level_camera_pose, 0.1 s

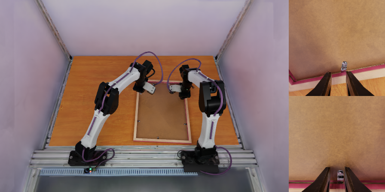R 256 944 548, 0 100 -2, 8 2 100, 16. L -14 917 580, 5 100 8, -37 9 -92, 19. Camera 967, 1 86 51, 100 -1 0
R564736387500600498508502600016 L497729395505600508463509408019

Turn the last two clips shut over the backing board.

R564729388501600499506501600017 L496736394502600504464505407018
